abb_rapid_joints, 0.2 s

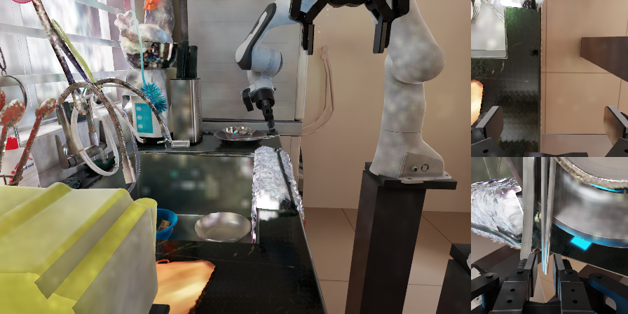R joints -8 26 -32 -119 37 94 -100, 383 -417 69, -20 71 -67, -20 -70 -69, 16. L joints 0 -43 1 -147 0 103 45, 319 254 312, -2 -1 -100, -100 -2 2, 85. Camera 432 704 296, 7 -95 -29, -100 -7 0
T_ROB_R: MoveAbsJ [-7.9,26.1,-32.0,-119.4,36.7,93.9,-99.6], vmax, fine, tool0;
T_ROB_R: g_MoveTo 15.5;
T_ROB_L: MoveAbsJ [0.1,-43.1,0.8,-147.3,0.1,102.9,44.9], vmax, fine, tool0;
T_ROB_L: g_MoveTo 84.9;

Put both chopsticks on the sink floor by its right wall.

T_ROB_R: MoveAbsJ [-9.1,26.8,-31.1,-118.8,36.7,92.9,-99.5], vmax, fine, tool0;
T_ROB_R: g_MoveTo 15.9;
